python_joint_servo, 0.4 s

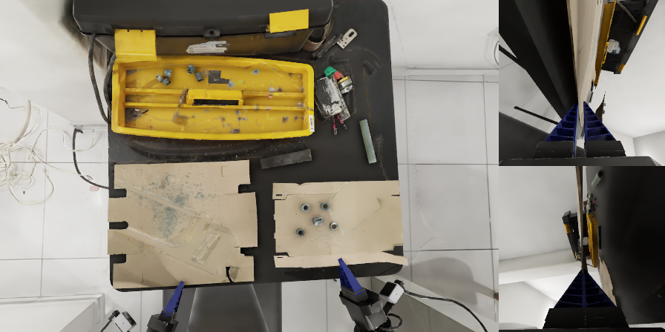R joints 27 -12 -21 -52 -141 92 -140, 128 -283 101, 94 35 0, -5 13 -99, 1. L joints 36 19 -46 -63 17 -61 12, 63 95 23, 90 -33 -29, 31 1 95, 12. Camera 304 5 851, 6 -9 -99, 0 -100 9
right.servo_j([0.478, -0.207, -0.359, -0.900, -2.459, 1.607, -2.438])
right.gripper.move(0.001)
left.servo_j([0.622, 0.327, -0.796, -1.093, 0.299, -1.067, 0.212])
left.gripper.move(0.012)

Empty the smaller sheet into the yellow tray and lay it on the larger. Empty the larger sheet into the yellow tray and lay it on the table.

right.servo_j([0.477, -0.195, -0.351, -0.940, -2.456, 1.574, -2.428])
right.gripper.move(0.000)
left.servo_j([0.627, 0.332, -0.803, -1.072, 0.300, -1.096, 0.212])
left.gripper.move(0.013)
